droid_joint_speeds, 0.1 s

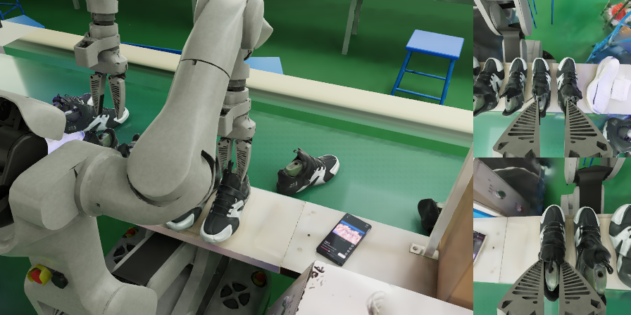R joints 42 4 -170 -70 33 69 40, 424 -148 95, -27 -10 -96, -1 99 -11, 31. L joints -50 26 157 -73 -31 -76 -64, 434 235 203, -22 0 -98, -1 100 0, 57. Camera -315 -463 833, 71 30 -64, 38 -92 0

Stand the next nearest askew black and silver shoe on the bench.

[0.01, -0.02, 0.00, -0.02, 0.01, -0.03, 0.01, 0.86, 0.00, 0.00, 0.00, 0.00, 0.00, 0.00, 0.00, 0.51]
